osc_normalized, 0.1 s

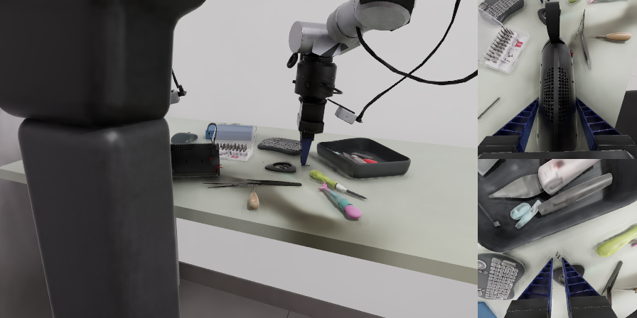R 390 -217 14, 0 0 -100, -95 -31 0, 20. L 208 41 28, 30 -54 -79, -88 -48 -1, 73. Camera -441 -407 300, 87 38 -32, 40 -92 0

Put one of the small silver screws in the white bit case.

[0.000, -0.001, -0.002, 0.000, 0.000, 0.000, 0.65, 0.000, 0.000, 0.000, 0.000, 0.000, 0.000, 0.36]
